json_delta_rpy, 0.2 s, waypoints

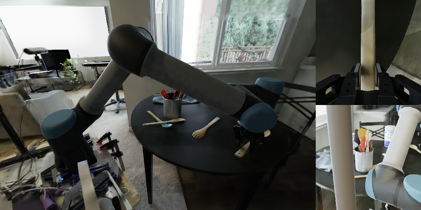R 563 -517 82, 0 0 -100, -13 -99 0, 22. Camera 7 -570 509, 60 67 -45, 73 -68 -3

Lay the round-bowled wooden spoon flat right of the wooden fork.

{"arm": {"position": {"x": 61.5, "y": -51.5, "z": -17.9}, "rotation": {"roll": 0.0, "pitch": 0.0, "yaw": 0.3}, "grip": 0.00}}
